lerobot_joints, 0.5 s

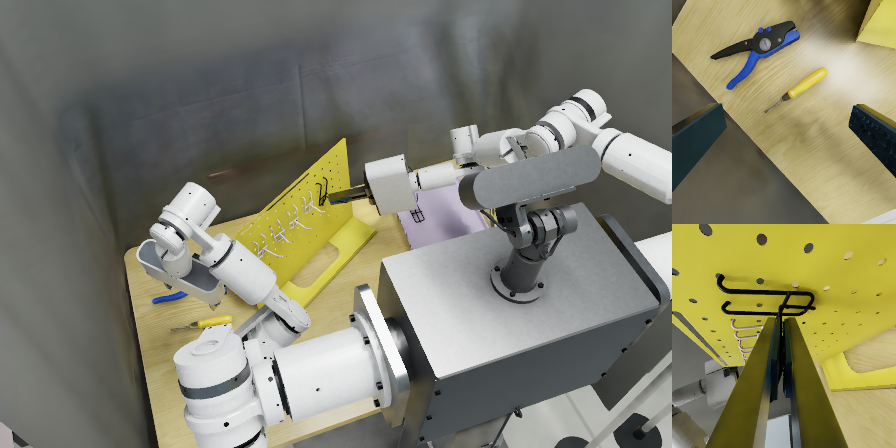R joints -13 105 76 36 -68 -63 134, 545 61 179, 27 92 -28, -7 -27 -96, 2. L joints 40 108 59 103 -143 122 83, 401 423 169, 26 0 -96, -65 -74 -18, 94. Camera -319 348 1262, 58 -19 -79, -32 -95 0
{"right_j1.pos": -13.2, "right_j2.pos": 105.4, "right_j3.pos": 75.6, "right_j4.pos": 35.5, "right_j5.pos": -68.4, "right_j6.pos": -62.8, "right_j7.pos": 134.2, "right_grip.pos": 2, "left_j1.pos": 39.8, "left_j2.pos": 107.6, "left_j3.pos": 58.5, "left_j4.pos": 103.3, "left_j5.pos": -143.1, "left_j6.pos": 121.8, "left_j7.pos": 83.5, "left_grip.pos": 100}

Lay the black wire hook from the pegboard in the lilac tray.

{"right_j1.pos": -11.5, "right_j2.pos": 104.3, "right_j3.pos": 79.6, "right_j4.pos": 40.2, "right_j5.pos": -70.4, "right_j6.pos": -62.9, "right_j7.pos": 130.4, "right_grip.pos": 0, "left_j1.pos": 40.1, "left_j2.pos": 107.6, "left_j3.pos": 58.5, "left_j4.pos": 103.6, "left_j5.pos": -143.1, "left_j6.pos": 121.9, "left_j7.pos": 83.7, "left_grip.pos": 100}
